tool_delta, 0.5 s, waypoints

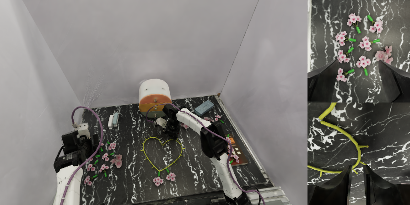R 110 848 506, -18 98 -2, 27 7 96, 22. L -342 700 352, -14 70 70, 98 0 20, 70. Camera 892, -2 72 70, 100 3 0

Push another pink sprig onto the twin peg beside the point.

R500500500500500500501 L512538644526466451459
